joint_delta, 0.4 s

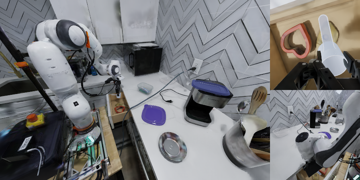R joints 20 -1 22 -144 -8 132 70, 308 254 -47, -11 -22 -97, 38 89 -25, 43. Camera 157 -478 515, 35 74 -57, 90 -44 -2

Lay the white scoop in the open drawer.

R491538490436491654495460
